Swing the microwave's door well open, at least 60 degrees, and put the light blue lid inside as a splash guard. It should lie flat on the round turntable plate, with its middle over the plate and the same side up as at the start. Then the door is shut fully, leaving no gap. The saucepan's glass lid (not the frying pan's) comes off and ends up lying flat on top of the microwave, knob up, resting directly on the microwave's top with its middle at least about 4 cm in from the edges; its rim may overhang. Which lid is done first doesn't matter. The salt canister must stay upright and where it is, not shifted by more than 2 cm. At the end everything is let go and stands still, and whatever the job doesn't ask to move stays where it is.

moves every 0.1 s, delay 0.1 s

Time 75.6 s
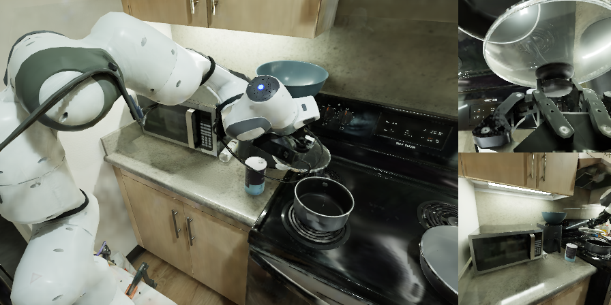C536 R560616429549572549429500570040e439532343

R451487518499495502490
R450488518498495502490
R450489518498495502490
R452490517498495502490
R452490518498495502490
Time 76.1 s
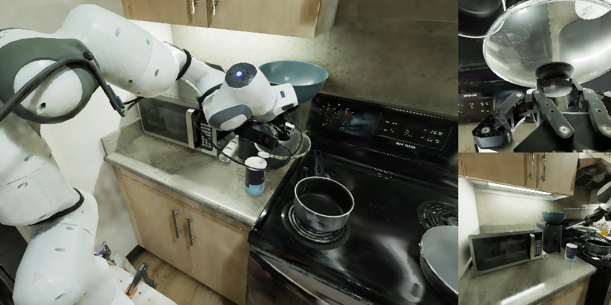C536 R546611439545572553424500566040e430530342

R452491518498495501490
R454492518498495501490
R453493519498495501490
R454494519498495502490
R455494518498495502490
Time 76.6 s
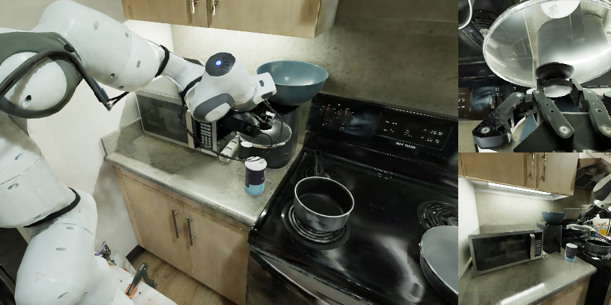C536 R531608450542572556420500560040e424530342

R456495518498495501490
R456496519498495501490
R457497519498495501490e485499494
R457497520498496501490e487499495
R458498520498496501490
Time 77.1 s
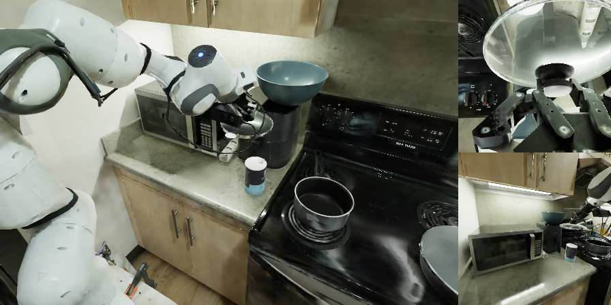C536 R516606461537572558416499554040e420529342

R461498519498496501490
R462497520498496500490
R462496522499496500490
R463495523499496500490
R465495527499496500490
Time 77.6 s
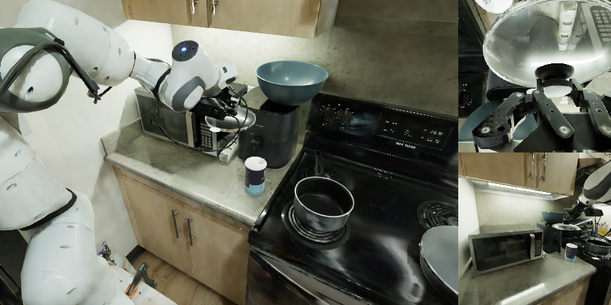C536 R501606471533573560413499549040e419530343

R468495529499496500490
R471496530499496501490
R476498534500496501490
R479499537499496501490
R482500539499496502490
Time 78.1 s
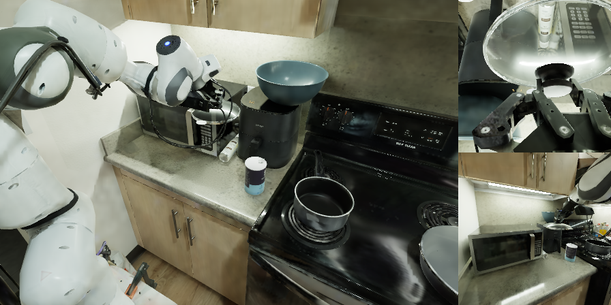C536 R487604483530573562410501543040e419530345

R484499542500496502490
R486499544500495503490
R489499544499496503490
R492500547499496503490
R493500550499496503490
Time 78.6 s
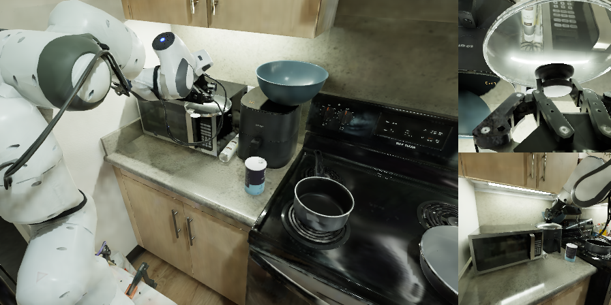C536 R479604497527572564407501538040e430532350

R493501551499496503490
R496503552499496502490
R498503553498497502490
R501503552498497501490
R502503554498497501490
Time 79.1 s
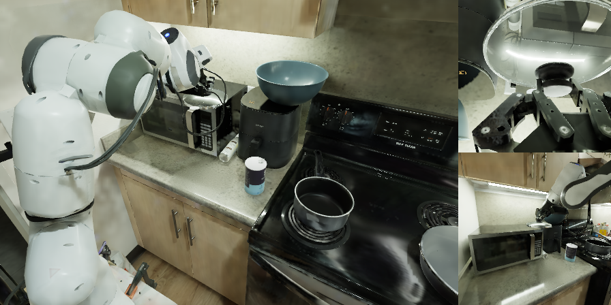C536 R475604514522572565405500532040e444539360

R503503555498497501490
R503503554498497501490
R503504555498497500490
R502504554498496500490
R502504551498496499490
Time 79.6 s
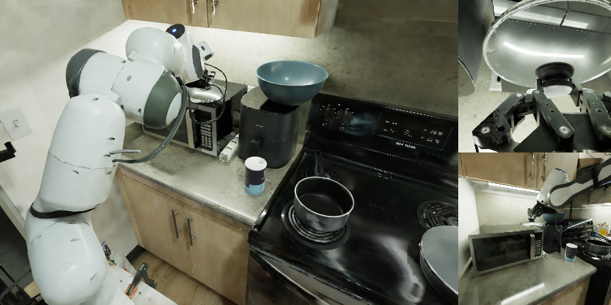C536 R475605532519573566404498529040e451550373

R503504540498496499490
R504509532498497498490
R504513524498497498490
R504515519498498498490
R502514516498498498490
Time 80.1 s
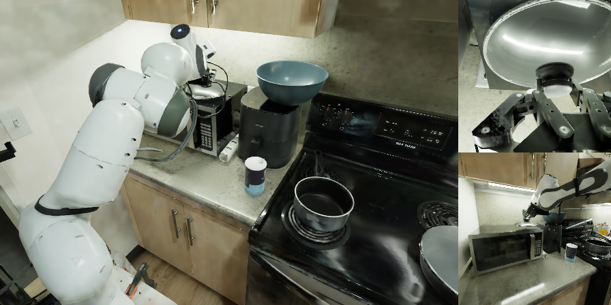C536 R474607544516573567404497527040e453560384

R502512513498498498490
R501510511498498498490
R501508509497498497490
R501508508497498497490
R501508508497498497490
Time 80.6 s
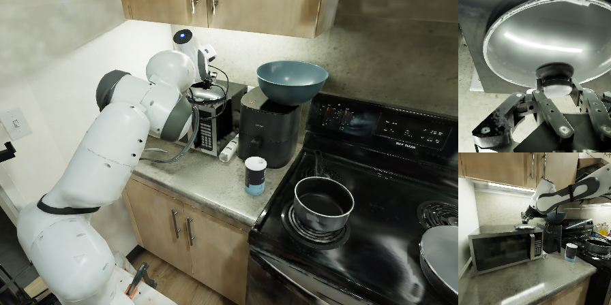C536 R475611548516572567404497526040e453566388

R501507507497499497490
R501506505497499498490
R501504502497499498490
R500504501497499498490
R500504500497498498490
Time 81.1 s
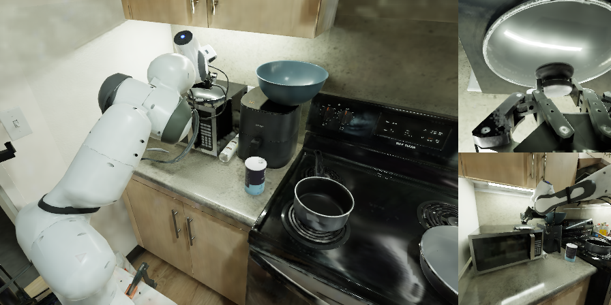C536 R475612550516572567404497526040e453568390

R500504499497498498526
R500504499498499498526
R500503500498499499526
R499504499498499500520
R499506498498500500511
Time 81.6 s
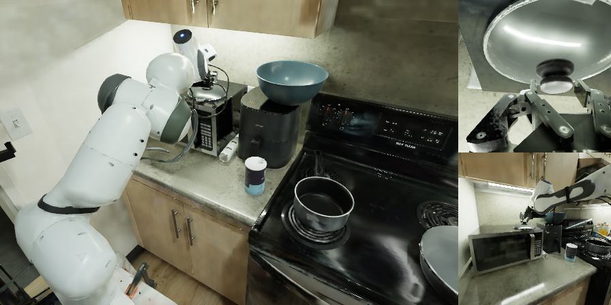C536 R475612550517572567403500525055e452568391

R499507498
R499506499
R499504499
R498502499
hold
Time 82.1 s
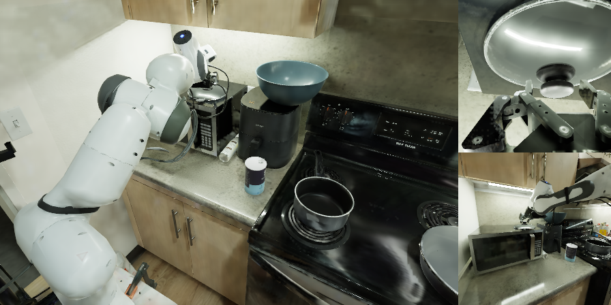C536 R475613550517574566403500525066e452569391

hold
hold
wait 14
R499490490
R497481482
R494471469
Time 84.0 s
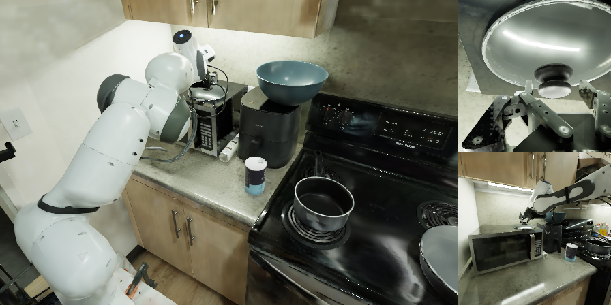C536 R474613550517574565403500525066e451567390

R491465458
R487464449
R484466444
R483466443
R482465445
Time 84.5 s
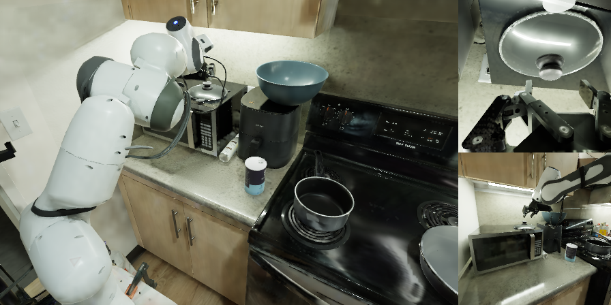C536 R472599537517573566403499526066e450553378

R485476460
R489486475
R492495488501497499500
R493498497502497500500
R494497502502496500500
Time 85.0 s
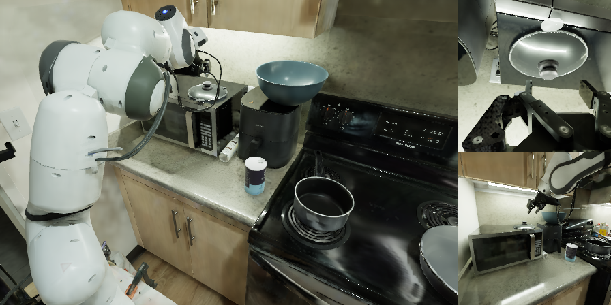C536 R469593524518575564404500528066e445542366

R496495504502497500500
R497494504
R498495504
R499497503
R500498503
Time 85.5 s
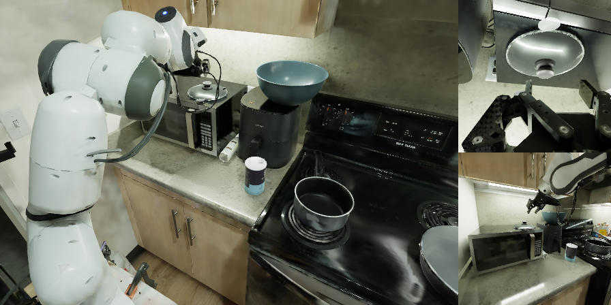C536 R468592524517573566403500525066e445542366

R501498503
R501499502
R501499502
R501499502
R500500502
R500501502
R500501502
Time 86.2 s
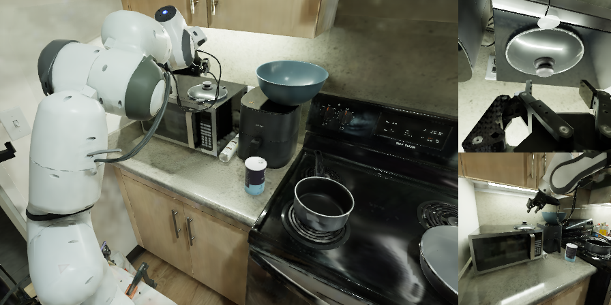C536 R468591525517573566403500525066e445542366

R500502502
hold
hold
hold
hold
